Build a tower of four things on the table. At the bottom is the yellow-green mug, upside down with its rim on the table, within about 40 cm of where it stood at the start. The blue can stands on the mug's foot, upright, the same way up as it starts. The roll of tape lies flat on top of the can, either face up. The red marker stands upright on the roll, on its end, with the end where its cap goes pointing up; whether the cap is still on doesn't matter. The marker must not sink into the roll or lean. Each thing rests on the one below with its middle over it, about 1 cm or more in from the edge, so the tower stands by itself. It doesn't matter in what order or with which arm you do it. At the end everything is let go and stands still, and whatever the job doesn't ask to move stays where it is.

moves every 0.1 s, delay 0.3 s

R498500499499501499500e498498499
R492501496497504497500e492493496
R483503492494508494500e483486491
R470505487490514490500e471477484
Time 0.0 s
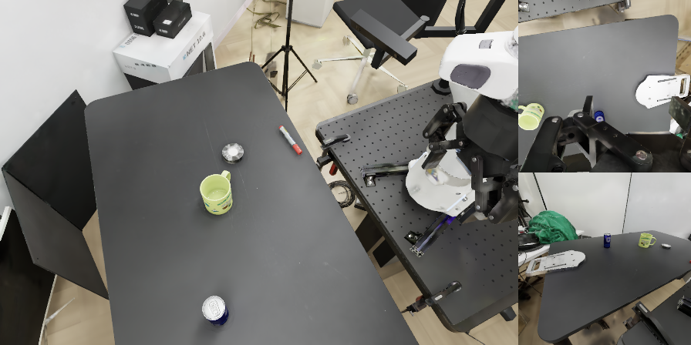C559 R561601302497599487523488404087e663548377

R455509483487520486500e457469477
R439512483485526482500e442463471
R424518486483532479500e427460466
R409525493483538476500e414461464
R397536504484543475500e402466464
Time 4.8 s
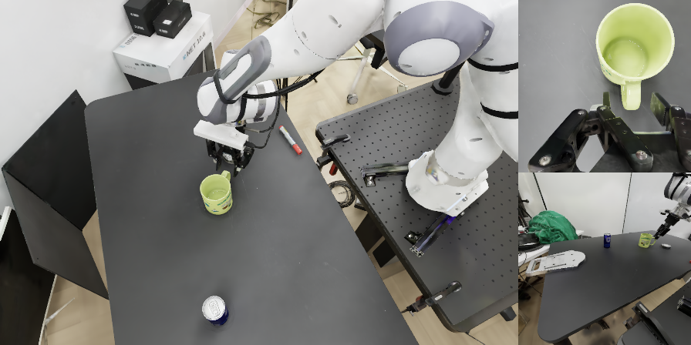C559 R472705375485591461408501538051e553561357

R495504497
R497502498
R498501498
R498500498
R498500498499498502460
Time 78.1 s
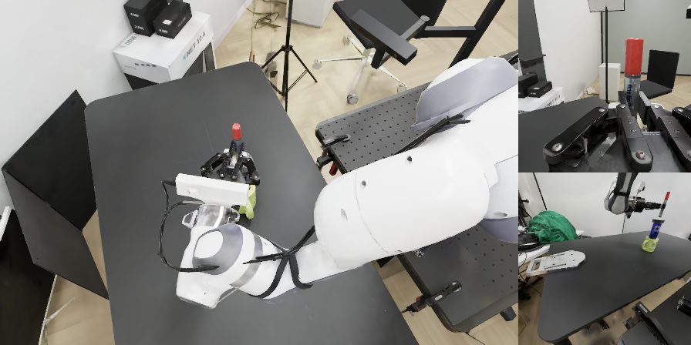C559 R485650362518500598598500482018e566577305

R497509502
R497508502
R497508502
R497508502501502500540
R497507502501502500540
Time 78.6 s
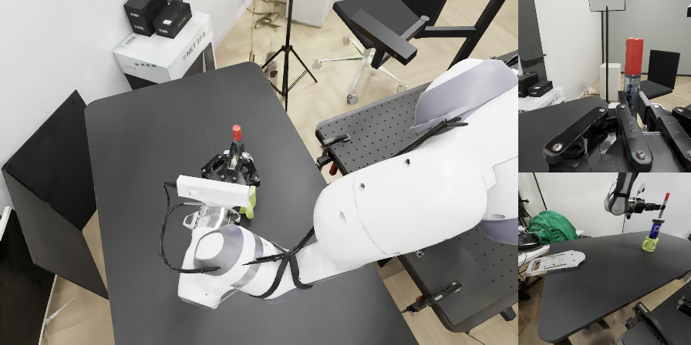C559 R485652363518500598598500482018e565577304

R497506500500502500540
R499504498500501500538
R500501497499501500529
R501499497500501500520
R502498498500501499511
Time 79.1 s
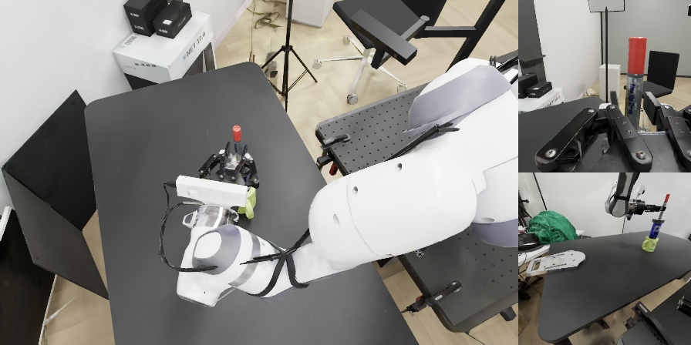C559 R484653364519499598598500481040e564579304

R502497499
R503497500
R503497501
R502498500
R501498500
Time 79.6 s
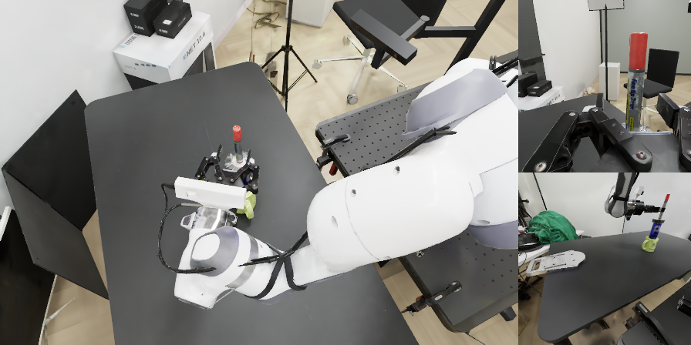C559 R483654363519499598598500481065e564580304

hold
hold
hold
R499500494
R498500489
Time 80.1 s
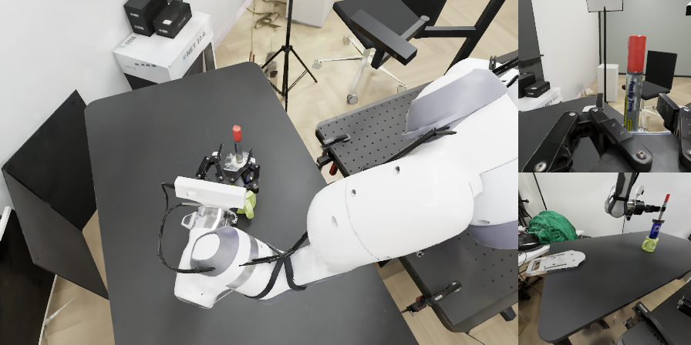C559 R484654363520499598598499480065e564580304

R496499479
R494499470
R493497466
R492495466
R493495471
R493491474
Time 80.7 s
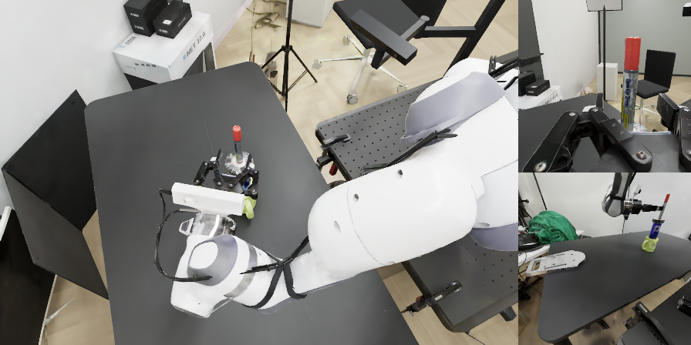C559 R483653358520500598598499480065e564581304

R493488475
R494488478
R494490481
R496494487
R497498493
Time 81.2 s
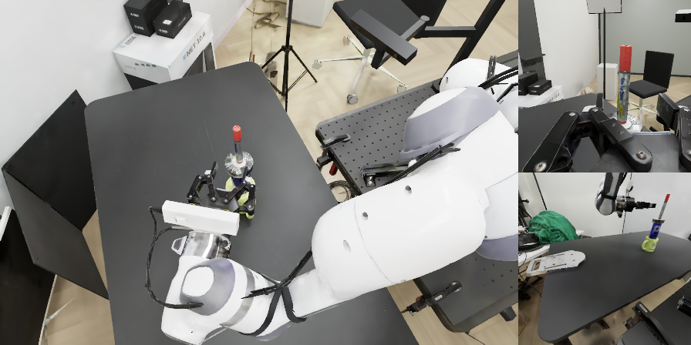C559 R481649347520499598598499480065e564584302

R498501496
R499502498
R499501498
hold
hold
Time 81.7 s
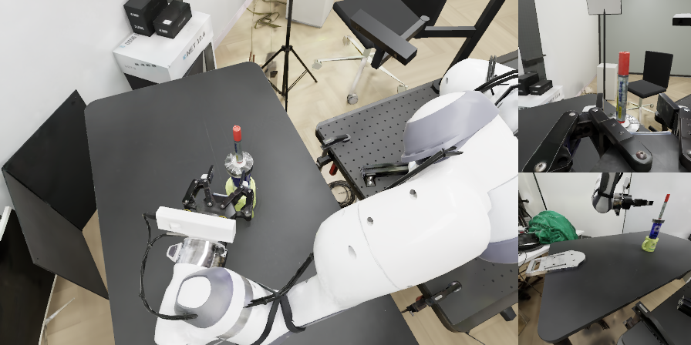C559 R480647344520499598598498480065e564586301

hold
hold
hold
hold
hold
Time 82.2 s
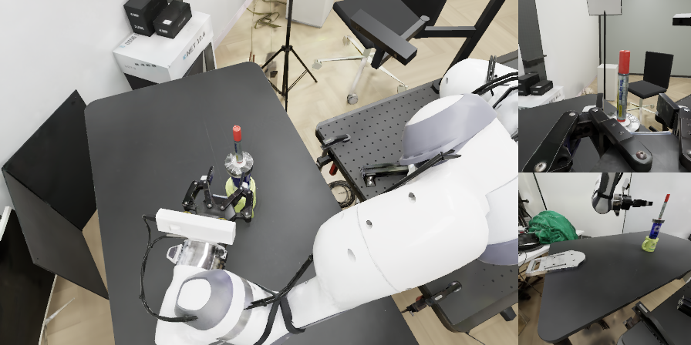C559 R480648343520499598598499480065e564586301

hold
hold
hold
hold
hold
hold
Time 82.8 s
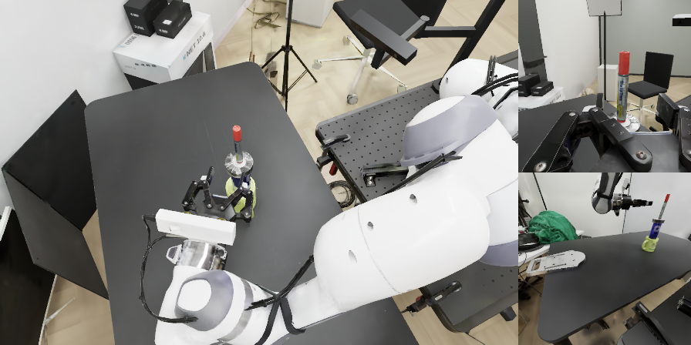C559 R480647343520499598598499480065e564587301

hold
hold
hold
hold
hold
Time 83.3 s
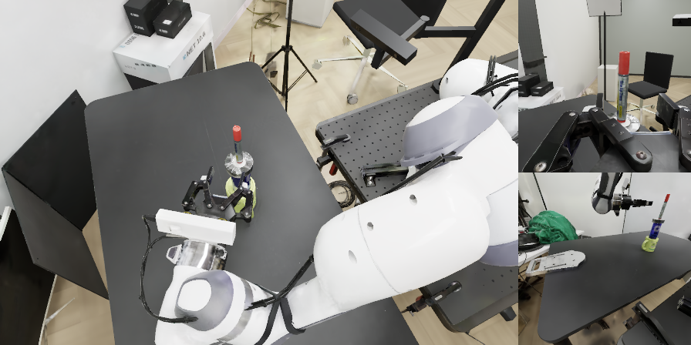C559 R480647343520499598598499480065e564587301

hold
hold
hold
hold
hold
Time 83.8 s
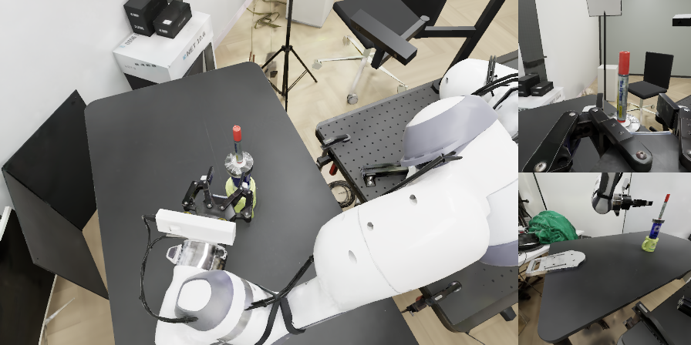C559 R480647343520499598598499480065e564587300

done
